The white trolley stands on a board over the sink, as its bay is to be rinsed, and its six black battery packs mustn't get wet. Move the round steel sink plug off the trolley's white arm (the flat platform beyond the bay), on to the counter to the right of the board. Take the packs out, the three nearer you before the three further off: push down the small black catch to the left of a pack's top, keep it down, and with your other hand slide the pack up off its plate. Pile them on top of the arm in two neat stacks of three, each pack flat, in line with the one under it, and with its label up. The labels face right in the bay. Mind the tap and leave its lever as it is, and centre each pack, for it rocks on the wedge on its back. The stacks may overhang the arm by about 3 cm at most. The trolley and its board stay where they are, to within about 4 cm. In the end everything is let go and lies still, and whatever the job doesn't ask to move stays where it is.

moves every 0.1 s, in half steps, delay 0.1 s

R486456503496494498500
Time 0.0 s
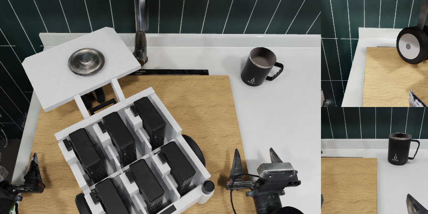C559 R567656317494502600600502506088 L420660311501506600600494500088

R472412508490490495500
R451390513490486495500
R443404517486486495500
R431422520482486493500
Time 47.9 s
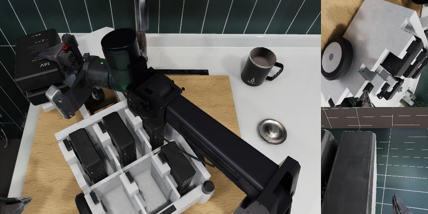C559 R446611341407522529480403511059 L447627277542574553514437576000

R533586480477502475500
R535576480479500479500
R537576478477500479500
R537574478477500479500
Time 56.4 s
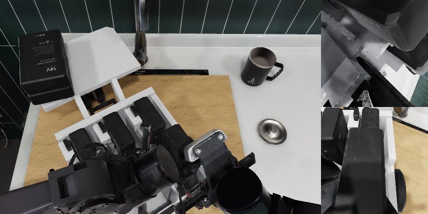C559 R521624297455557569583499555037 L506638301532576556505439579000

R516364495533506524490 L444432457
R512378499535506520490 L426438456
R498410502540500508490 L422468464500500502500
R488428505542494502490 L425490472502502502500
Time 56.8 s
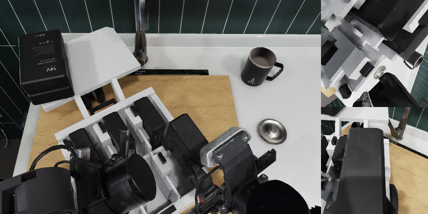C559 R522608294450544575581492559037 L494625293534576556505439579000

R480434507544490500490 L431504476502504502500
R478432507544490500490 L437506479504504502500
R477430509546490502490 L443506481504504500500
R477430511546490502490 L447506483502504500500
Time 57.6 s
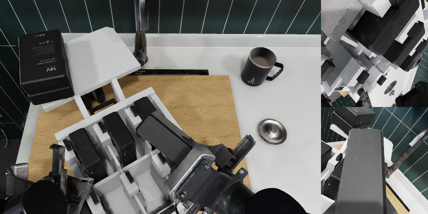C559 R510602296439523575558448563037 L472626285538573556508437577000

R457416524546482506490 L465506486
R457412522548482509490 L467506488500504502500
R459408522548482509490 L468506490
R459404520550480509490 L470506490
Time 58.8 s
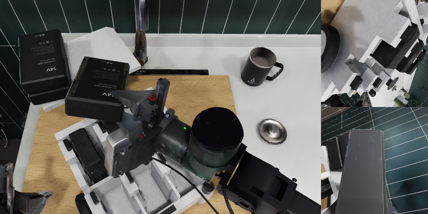C559 R481595313416509554511406533037 L455626279543571556510435575000

R461404518541484512490 L488504499
R461406518539484512490 L490504499
R457404524539484512490 L492504498500502502500
R450410527542482510490 L490504497
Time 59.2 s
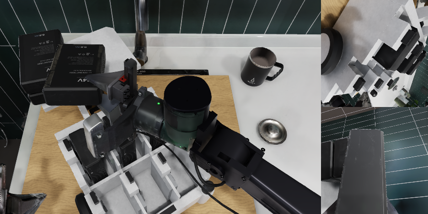C559 R470595321412510546501403524037 L453626279543571556511435575000

R471414512533488512490 L494504498
R471418512534488510490 L496504498
R461414522536486508490 L494504498
R457412522538486510490 L494504498
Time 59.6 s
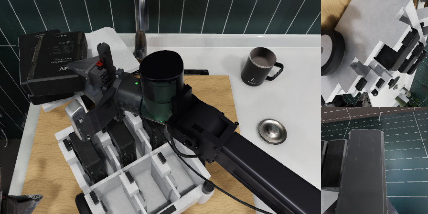C559 R461596328409514540491402516037 L452626278543571555511435575000

R480416503529490514490 L494504498
R501416490525494519490 L492504498500502502500
R509406482523494523490 L490504497
R509402482525494525490 L492504496
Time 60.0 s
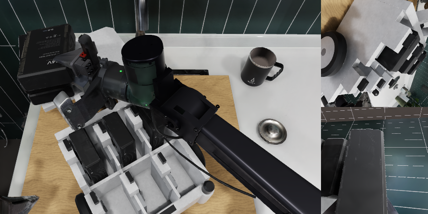C559 R457598331409518538486402513037 L450626278544571555511435575000

R509402482525496525490 L492504498
R507402482523496525490 L490504497
R507410484521496523490 L492504498
R507424486519496521490 L492504498
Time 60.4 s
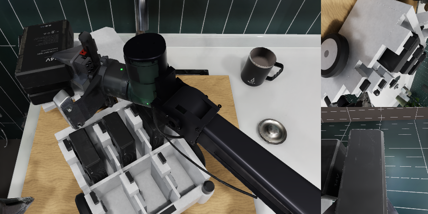C559 R458592330408512537491401508037 L448627277544571555512435575000

R502452492513498515490 L496504498
R500480500506500506490
R481514523496502498490
R464532540492502494490
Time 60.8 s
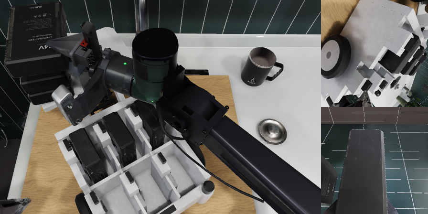C559 R457584329407503536498400502037 L447627277544571555512435575000

R457544546490502493490
R470544534490502491490
R481538525492502494490
R487528519
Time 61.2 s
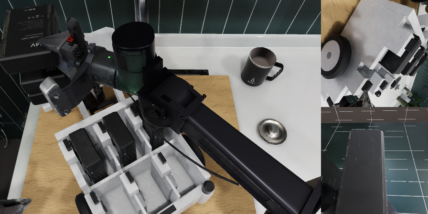C559 R451592336407509536493401507037 L447627277543571555512435575000

R487520517
R487518517
R489522515
R491524514496502500490
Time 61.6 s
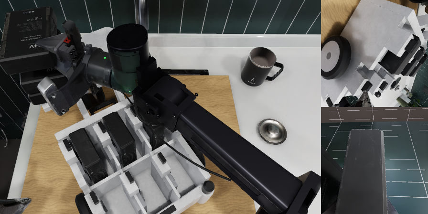C559 R449595337407508536494400506037 L447627277543571555512435575000

R491522514
R491520514
R491518514
R493516512
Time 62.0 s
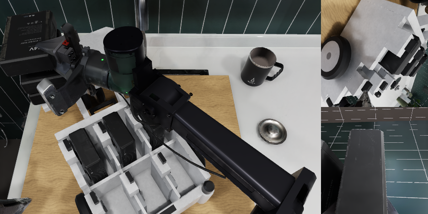C559 R448598339407509536493401508037 L447627277543571555512435575000

R497512510
R500508508
R500506506
R500506506
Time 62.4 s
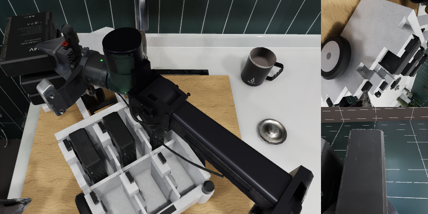C559 R447598339407509536493401508037 L447627277543571555512435575000

R498506506
R500506506
R500506504
hold
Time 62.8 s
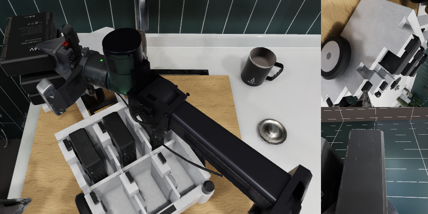C559 R447599340408509537493401508037 L447627277543571555512435575000

hold
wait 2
R502508500500494500490
R506514502498490500490
R504518500498490500490
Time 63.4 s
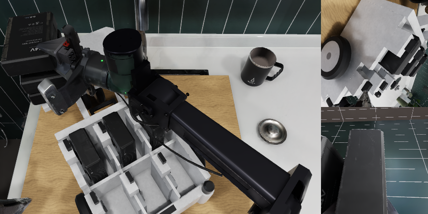C559 R447600340407509534493401508037 L447627277543571555512435575000

R502516500
R498526502495498490522
R494538500487498479522
R492556502480498469518
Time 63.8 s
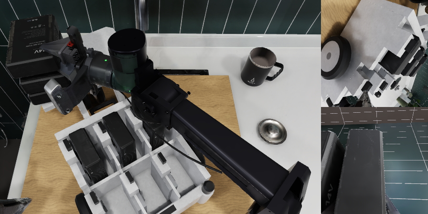C559 R448599341406508534493400507057 L447627277543571555512435575000

R490588501470498460500
R504590494472498466500
R521588487475498473500
R529586484477498477500
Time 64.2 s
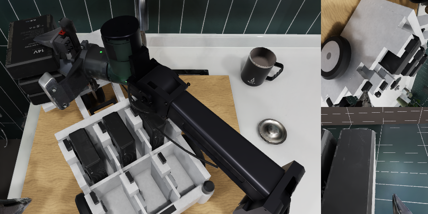C559 R448601341407517533486402511059 L447627277543571555512435575000

R531580480479498479500
R531576478479498479500
R531574478479498479500
R539566476475500477500
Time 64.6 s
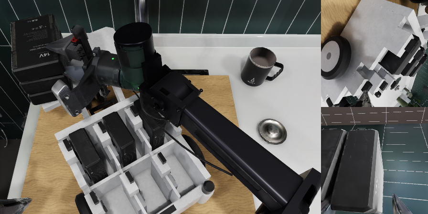C559 R454601338407518532485402511059 L447627277543571555512435575000

R547562475473500475500
R540568464463510482500
R526582455453518489500
R512592455444524493500
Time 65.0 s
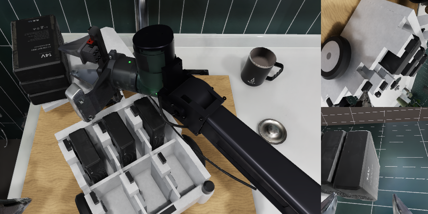C559 R461598332408517535489402518059 L447627277543571555512435575000

R514590459442528493500
R516588463444530493500
R516592465446530493500
R514600469446530493500
